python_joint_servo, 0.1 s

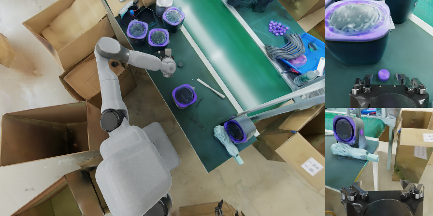R joints -133 52 110 123 49 -34 -53, 291 -445 161, 74 31 -60, 38 -92 -1, 88. L joints 135 21 -78 -101 -142 -19 -67, 491 548 10, 34 58 -74, 87 -50 1, 54. Camera 134 -4 1133, 11 19 -97, 87 -50 0
right.servo_j([-2.315, 0.915, 1.914, 2.140, 0.862, -0.597, -0.921])
right.gripper.move(0.088)
left.servo_j([2.360, 0.364, -1.356, -1.769, -2.485, -0.331, -1.173])
left.gripper.move(0.054)

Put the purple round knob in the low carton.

left.servo_j([2.359, 0.364, -1.356, -1.768, -2.488, -0.327, -1.173])
left.gripper.move(0.050)
